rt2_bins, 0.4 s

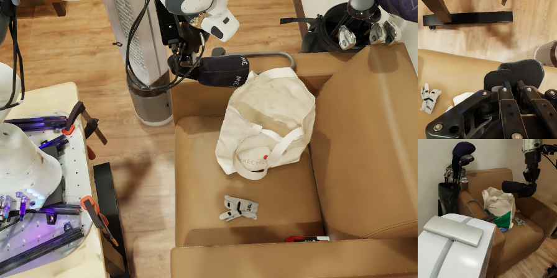R 459 116 278, -35 4 -94, 6 100 2, 10. Camera 360 -536 1112, 12 45 -89, 96 -28 -1

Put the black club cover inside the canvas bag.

0 164 115 128 128 130 129 254
